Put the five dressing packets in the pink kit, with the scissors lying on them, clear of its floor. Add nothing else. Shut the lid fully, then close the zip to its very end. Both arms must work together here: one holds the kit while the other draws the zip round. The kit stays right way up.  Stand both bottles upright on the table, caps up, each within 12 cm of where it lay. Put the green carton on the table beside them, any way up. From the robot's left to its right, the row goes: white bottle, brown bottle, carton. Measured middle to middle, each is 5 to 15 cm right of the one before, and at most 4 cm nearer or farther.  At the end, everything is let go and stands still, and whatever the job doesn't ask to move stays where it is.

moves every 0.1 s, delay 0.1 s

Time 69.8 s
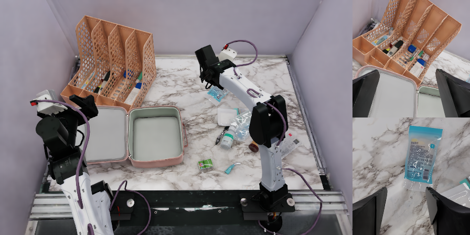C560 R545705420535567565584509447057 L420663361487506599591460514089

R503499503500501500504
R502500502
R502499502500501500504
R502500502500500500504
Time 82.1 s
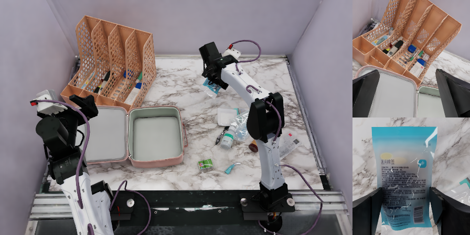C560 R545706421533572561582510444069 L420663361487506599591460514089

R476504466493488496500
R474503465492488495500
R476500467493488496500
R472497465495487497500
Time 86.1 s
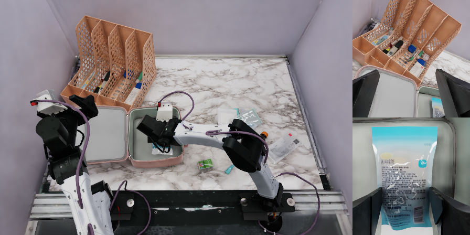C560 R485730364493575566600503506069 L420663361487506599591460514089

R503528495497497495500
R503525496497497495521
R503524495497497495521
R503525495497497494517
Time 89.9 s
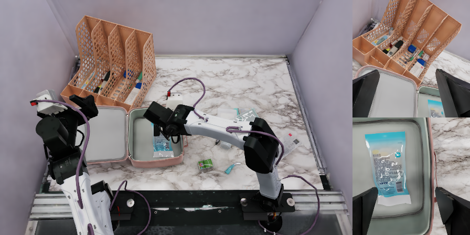C560 R500713363502581559600499498089 L420663361487506599591460514089

R545482523503520506500
R546483524503521506500
R546482524504522507500
R542481523505520507500
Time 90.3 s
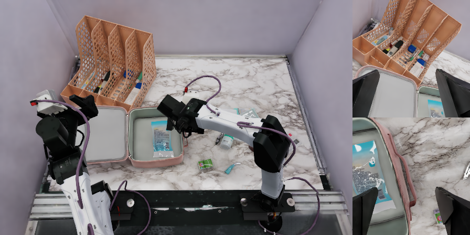C560 R514714366512584554598497482089 L420663361487506599591460514089

R543481523505520507500
R544482523505520506500
R540482523505519506500
R542483523505520505500
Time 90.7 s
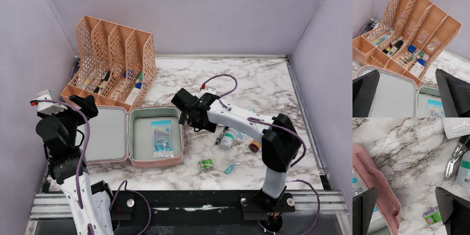C560 R527715369520585548594497467089 L420663361487506599591460514089

R543484522505520505500
R543485521505519505500
R546486521505520505500
R546487522505520504500
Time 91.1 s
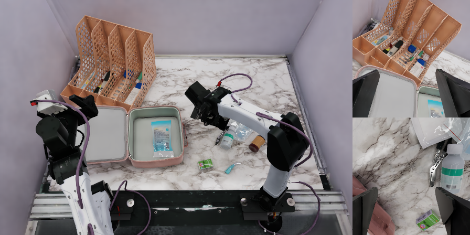C560 R539715372526587542588496452089 L420663361487506599591460514089

R543487521505518504500
R544490521505519503500
R545493520505519503500
R541493520505518503500
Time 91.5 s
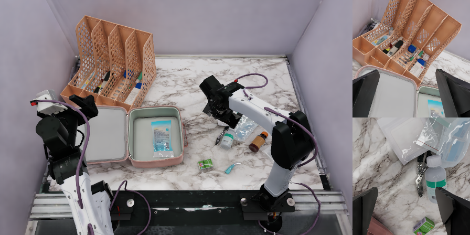C560 R552717376531589534579495439089 L420663361487506599591460514089

R542496520506518503500
R543497521507518503500
R544501521506518503500
R545502524507519503500
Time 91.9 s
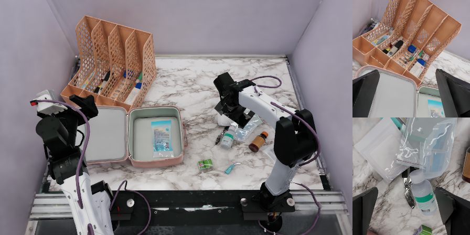C560 R565721376535590524569493428089 L420663361487506599591460514089

R543503527509519503500
R540506526508518502500
R530505523508514501500
R526505523508512500500
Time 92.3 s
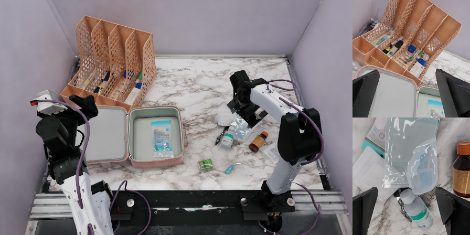C560 R575723379536591520559494419089 L420663361487506599591460514089

R523504521508511500500
R524503521507511500500
R524502520507511499500
R522501519507510499500
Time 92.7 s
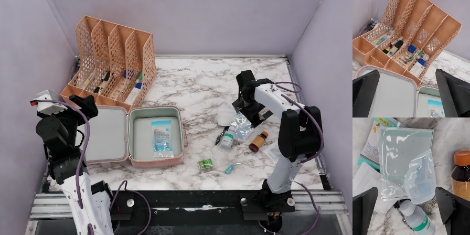C560 R580727381536592516552494415089 L420663361487506599591460514089

R519499519508508499500
R518497519508508499500
R518498519508508499500
R518499518507508498500
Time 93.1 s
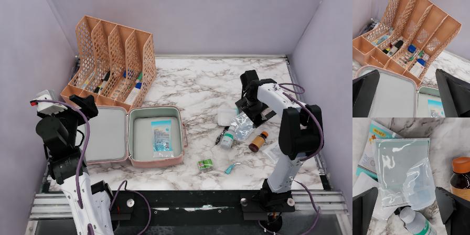C560 R583728381536592515549495413089 L420663361487506599591460514089

R517499518507507498500
R515497517507507498500
R513494517508506498500
R512493517508506498500
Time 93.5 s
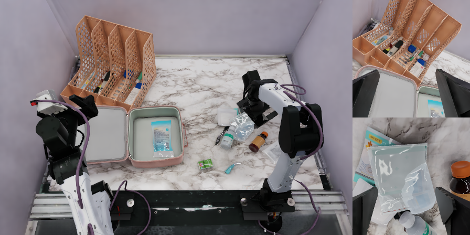C560 R584729382536593513548494412089 L420663361487506599591460514089

R511493517508505498500
R511493517508505498500
R511493517508505497500
R510493516508505497500
R508493513506503497500
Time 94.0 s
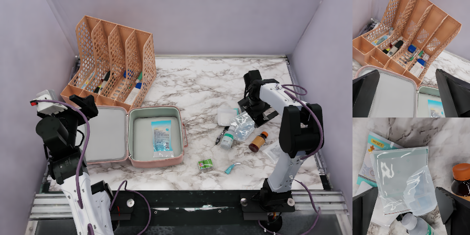C560 R586729383536592515545497411089 L420663361487506599591460514089

R506494510504502497500
R505494507503501497500
R503495504
R502498501
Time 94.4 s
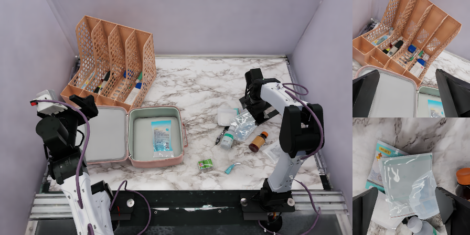C560 R587728386538591518543500410089 L420663361487506599591460514089

hold
hold
hold
hold
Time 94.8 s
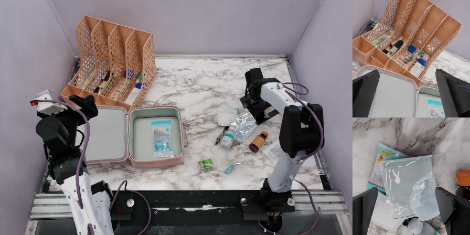C560 R587728386539590518543499410089 L420663361487506599591460514089

R501501498504499503500
R503501496509498506500
R505504494513497508500
R504502493516495510500
R498503502514494509500
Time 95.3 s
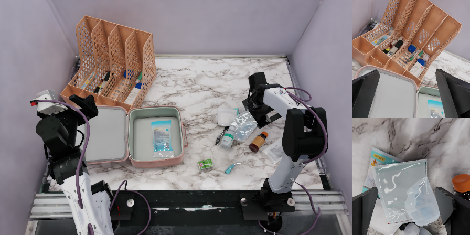C560 R591730383537590524541507409089 L420663361487506599591460514089

R492507507510494507500
R489511509506494505500
R490514505502495504500
R490517501500495504500
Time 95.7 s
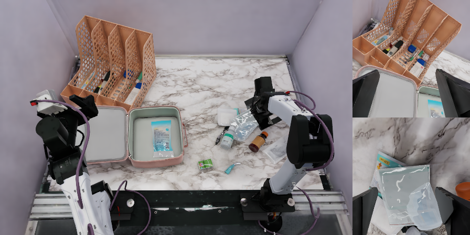C560 R591730386534588533542518411089 L420663361487506599591460514089

R491519498498495504500
R490521496498495503500
R491521496498495503500
R491520496498495503500
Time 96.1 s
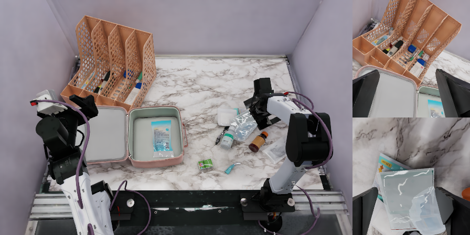C560 R591733387534588534542518411089 L420663361487506599591460514089

R490518496498495503500
R490515496498495503500
R491513495497495503500
R491511494497495503494
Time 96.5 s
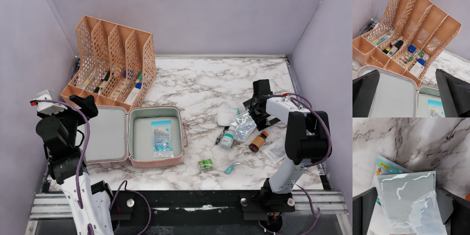C560 R591735387534588534542519411089 L420663361487506599591460514089

R491511493497495503494
R490510494497495503488
R490510494497495503488
R492509494497496503488
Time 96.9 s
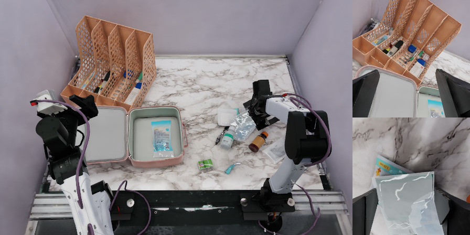C560 R590736387532588534543519411081 L420663361487506599591460514089

R494507494498497502488
R496506495498498502494
R497506495498499501494
R498493495498499501494
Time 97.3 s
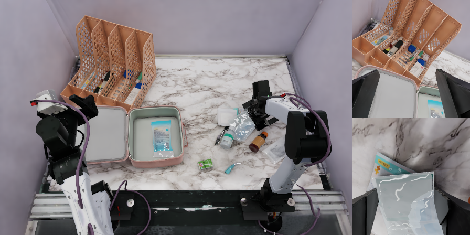C560 R590736387531588535544519412080 L420663361487506599591460514089

R500480496498499501504
R501470496
R502460497
R502461502
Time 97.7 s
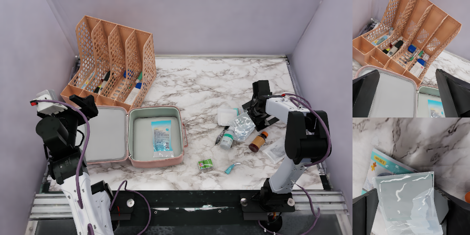C560 R589735385529591531546515412080 L420663361487506599591460514089

R503465505503501500500
R504474504503501499500
R504480503
R504480504503502499500
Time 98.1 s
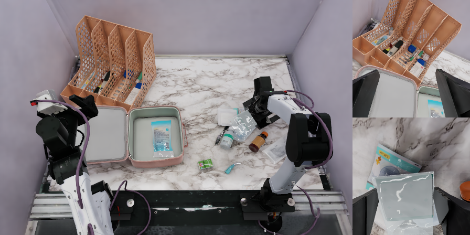C560 R589732385528591531546515413080 L420663361487506599591460514089

R504480506504502499500
R504481507505502499500
R504485505504502499500
R504492503
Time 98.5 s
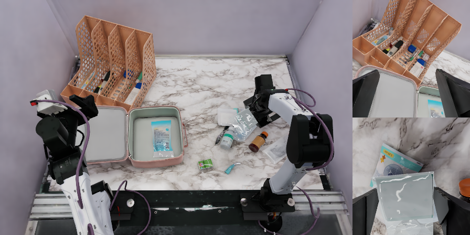C560 R589727386528590534546518413080 L420663361487506599591460514089

R504499501
R504503500
R503503499
R503503500
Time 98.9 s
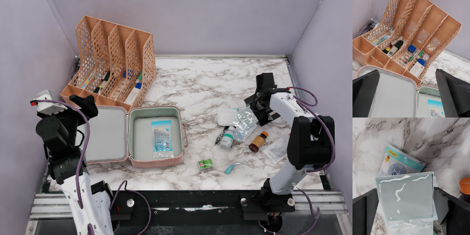C560 R589726386529590534546518413080 L420663361487506599591460514089

R502503500
R501503500
R500503500
R500503500
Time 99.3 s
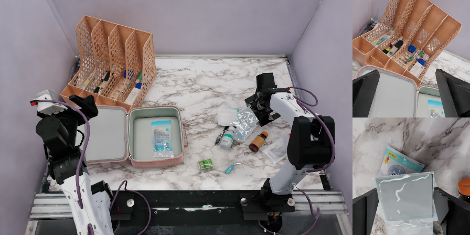C560 R590726386530589534546518413080 L420663361487506599591460514089

R500503500
R500503500
R499503500
R499503500
R500502500
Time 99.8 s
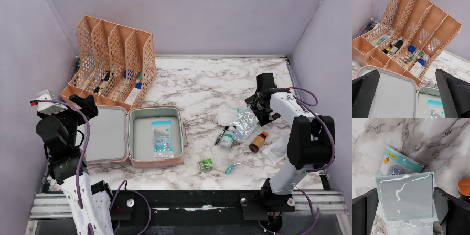C560 R590726386530589533545518413080 L420663361487506599591460514089

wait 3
R482485497501494500500
R464470494501488499500
R452464491500484499500
R447460490500482499500
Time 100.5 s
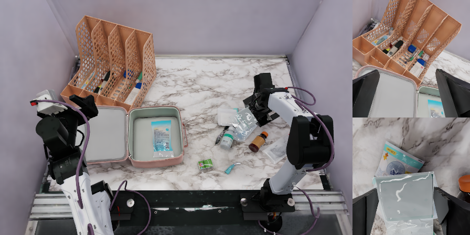C560 R583724386528590534552516416080 L420663361487506599591460514089

R457465488499485499500
R463471485497486498500
R464473483497486497500
R461472483497485497500
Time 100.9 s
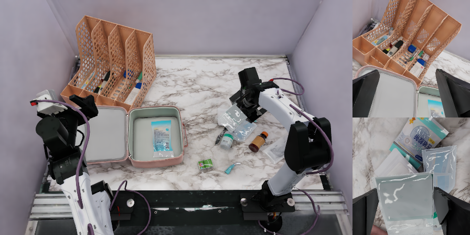C560 R570715384523590538563516424080 L420663361487506599591460514089

R470478486498488497500
R470480486498488497500
R469484485497488497500
R467484485497487497500
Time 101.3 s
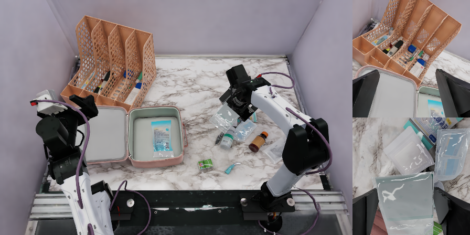C560 R559710382520590540572514432080 L420663361487506599591460514089

R458489486497485497500
R458496485496484496500
R462500485496485495500
R461500484496485495500
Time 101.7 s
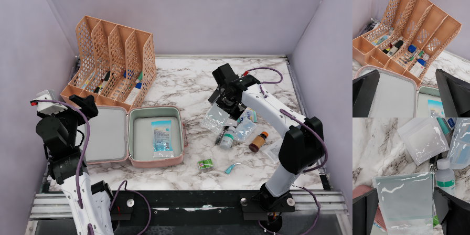C560 R545707379515590541581513443080 L420663361487506599591460514089

R460498485497484496500
R459497486498484496500
R457498486498483496500
R457499485498482495500
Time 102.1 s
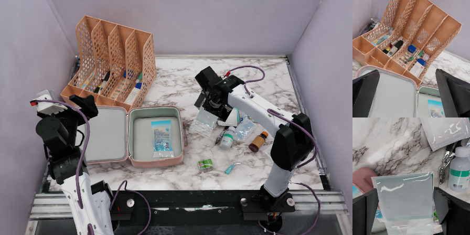C560 R532707377511590542588511454080 L420663361487506599591460514089

R461499486498483495500
R461500486498483495500
R461501485498483494500
R462500486498483494500
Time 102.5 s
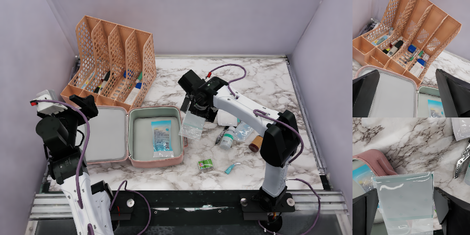C560 R519707374506590543594509468080 L420663361487506599591460514089

R460502484498482494500
R460502484498481494500
R459502484499481494500
R470501486499485495500
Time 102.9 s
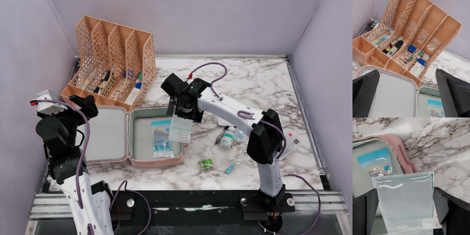C560 R504708372502590543598506482080 L420663361487506599591460514089

R470503485499485495500
R469503485498484494500
R464502486499483495500
R465513484499483494500
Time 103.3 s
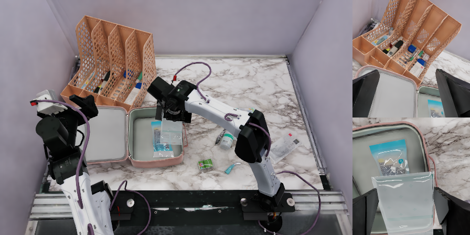C560 R493709371498590544600505494080 L420663361487506599591460514089

R470523481498484494500
R483534485498488494500
R490539491498491496500
R494535495499494499500
